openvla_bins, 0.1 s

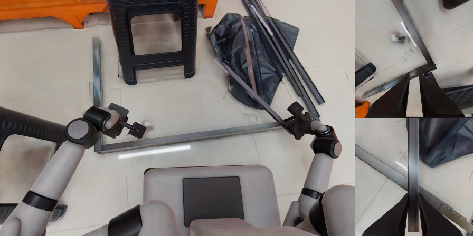R 464 22 881, -38 -11 92, 74 -63 23, 20. L -209 32 726, -4 29 96, -39 88 -28, 19. Camera 929, 5 -30 -95

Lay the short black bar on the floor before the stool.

123 132 127 128 123 114 0 128 128 128 128 128 128 57
